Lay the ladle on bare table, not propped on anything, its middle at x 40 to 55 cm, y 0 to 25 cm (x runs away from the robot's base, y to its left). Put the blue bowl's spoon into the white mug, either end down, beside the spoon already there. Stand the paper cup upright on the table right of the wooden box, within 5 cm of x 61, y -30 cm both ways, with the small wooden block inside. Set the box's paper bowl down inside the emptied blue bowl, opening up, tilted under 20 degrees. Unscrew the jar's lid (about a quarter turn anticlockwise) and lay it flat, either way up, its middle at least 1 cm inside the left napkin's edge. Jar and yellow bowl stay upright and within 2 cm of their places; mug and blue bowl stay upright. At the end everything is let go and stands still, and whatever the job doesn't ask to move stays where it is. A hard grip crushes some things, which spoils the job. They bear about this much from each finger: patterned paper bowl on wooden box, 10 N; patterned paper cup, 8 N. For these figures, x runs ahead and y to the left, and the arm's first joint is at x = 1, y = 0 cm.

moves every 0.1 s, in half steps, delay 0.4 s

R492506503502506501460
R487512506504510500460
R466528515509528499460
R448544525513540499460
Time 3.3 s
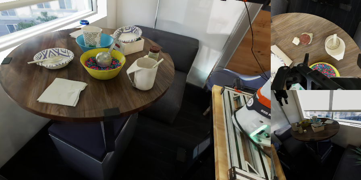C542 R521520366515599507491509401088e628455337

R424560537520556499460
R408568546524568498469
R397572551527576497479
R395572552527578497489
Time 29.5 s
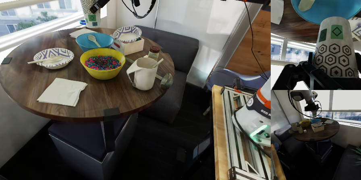C542 R454545418428569490515501401077e585468348

R631498612504510501500
R626518612506510502500
R623530615508508501500
R614552610510506502500
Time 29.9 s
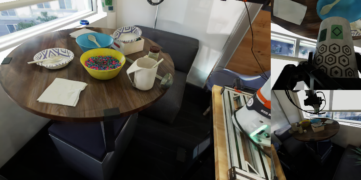C542 R471533434428569496508503400077e595463352

R607570607509506504500
R587598597509506505500
R572622592509506505500
R553628580509506504500e435540546
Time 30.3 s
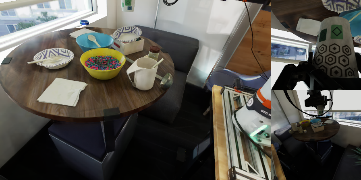C542 R491536452428570502501504400077e601461355

R539626573508504501500e435546548
R517608556508502501500
R504590546507502503500
R495578536507500503500
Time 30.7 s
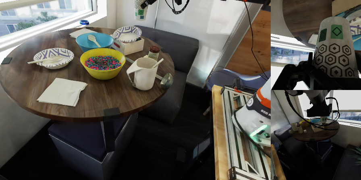C542 R508549464427568505497505400077e600463359

R488572532507500503500
R487566529507500505500
R487560529509500505500
R487550529509500505500
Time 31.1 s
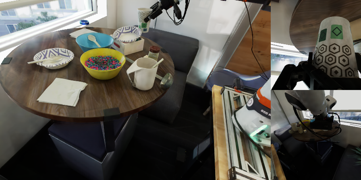C542 R513566469428569507495505400077e593467364

R489540530507500505500
R489530530507500505500
R488522532507500505500
R486514531509500505500
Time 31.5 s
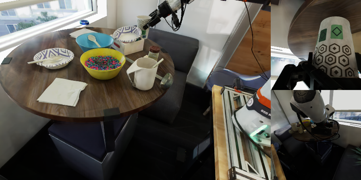C542 R513575469429570507495505400077e589471366

R486510531509502505500
R486508531507502505512
R487506529507502505512
R489506530507502505509
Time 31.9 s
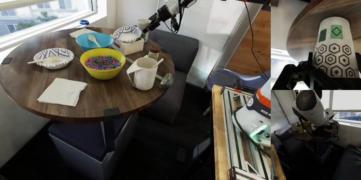C542 R514579469429570507496505400077e587472367

R489506530507502505500
R490508526507500503500
R495508519
R496506511
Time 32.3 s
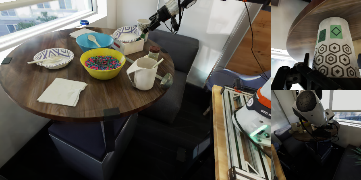C542 R513579469428569507496506400088e586473368

R498504506
hold
R501494498
R501494498
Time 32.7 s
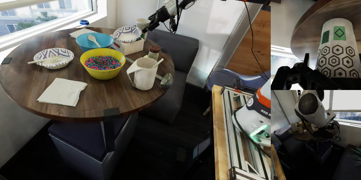C542 R512580472427568509495508400088e585474369

R501494496
R501494496
R503494497
R503494497
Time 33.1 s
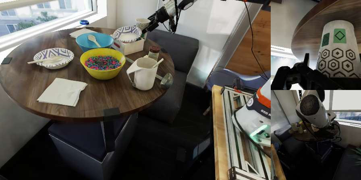C542 R512581473427568509496509401088e584475370

R501494496
R503494497
R503496497
R503498497
R504500495
R504502495
R504502495
R503502497
hold
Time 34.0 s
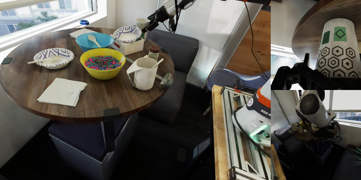C542 R511580473427568510496509401088e584475369

hold
hold
hold
R507496494
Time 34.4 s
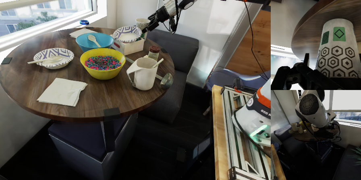C542 R512580473427568509495509401088e585475369

R511490489
R527476487
R540462485
R555440485
R565422482
R558410477497502497500
R546408470493504495500
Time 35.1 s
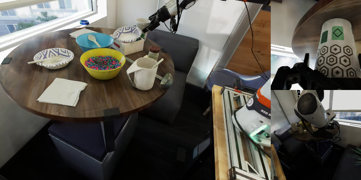C542 R513579472427567510495509401088e587473369

R504420456487512489460
R468434445482516485460
R424452430477524476460
R395464421473530468460
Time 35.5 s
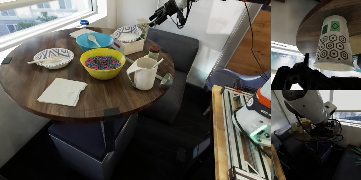C542 R522569472427568511495511401088e595467365

R381484420471536463462
R373496424472540461471
R372506432472542461481
R374514443473544460490
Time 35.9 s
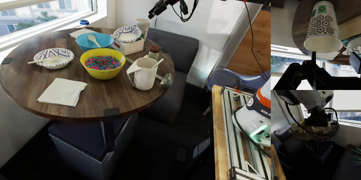C542 R517558464433574510489503401061e603462360

R374522450472544455500
R373528452471542453500e361576490
R372536453474542450500e353594498
R370544453474542450500
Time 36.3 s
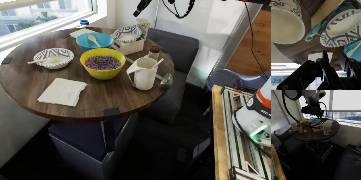C542 R498555448447584507473491404027e598462354

R375556457476540450500
R381566463479538454500
R399572474484532458500
R413572480487528461500
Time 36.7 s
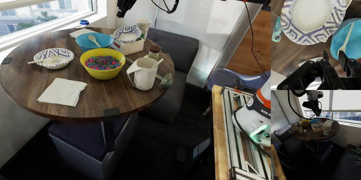C542 R480556436463593500454482413027e585469352

R435562490491522469500
R452550497492518476500
R471538502496512483500
R482528502496508488500
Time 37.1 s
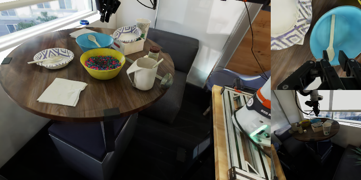C542 R463560426479597493438481424027e569483354

R490522498495506490500
R493520495495506492500
R494522493495506492500
R497524492495506492500
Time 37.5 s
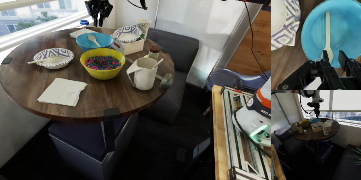C542 R457565426487599492432485428027e562493358

R493522495498504495500
R488510498
R488498498
R491486496
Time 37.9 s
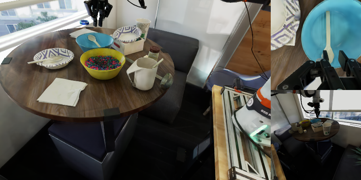C542 R457566426489599491431485429027e561496360

R495484496
R500488500
R504494500
R506498500
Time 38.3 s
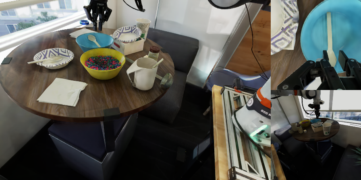C542 R456570425491599490430487430027e560499361

R507500498
R505500498
R505500498
R505500498
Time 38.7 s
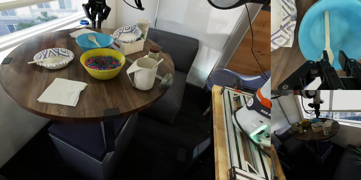C542 R455568425490599491430486430027e559499361

R505500498
R505498498
R503498497
R501498496
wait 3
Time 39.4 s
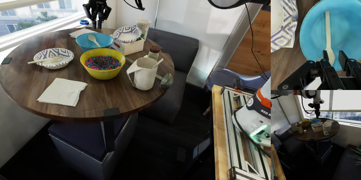C542 R456568426490599490430486430027e560499361

hold
R499502504
R498500506
R498500506
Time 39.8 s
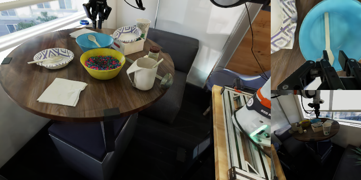C542 R456568425490599490430486430027e560498361

R497516503
R496532500
R491564495
R487588489
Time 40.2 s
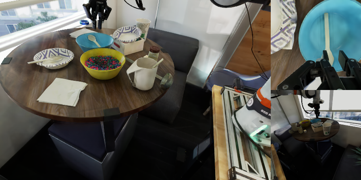C542 R456568425490599490430486430027e560498361

R485594488
R483592489
R485570494
R486550497
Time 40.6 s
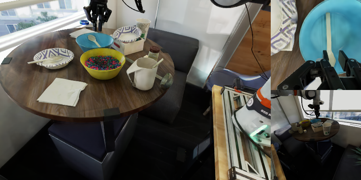C542 R456572425490599490430486430027e559498360

R485532499
R485524499
R485518499
R485516499
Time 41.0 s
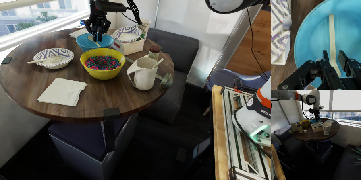C542 R456584423491599491430487430027e558501358

R487514499
R487514499
R487514499497500501472
R487512499497500501472
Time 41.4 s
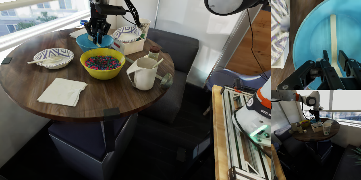C542 R456586423491599491430487430027e557502358

R487512499499500502475
R488508504499500502485
R492504505500500500489
R493504506500500500489
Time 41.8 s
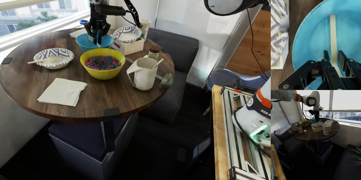C542 R455586423491599491430487430020e557502358

R496504505500500500489
R499504502
R503504499
R503504497
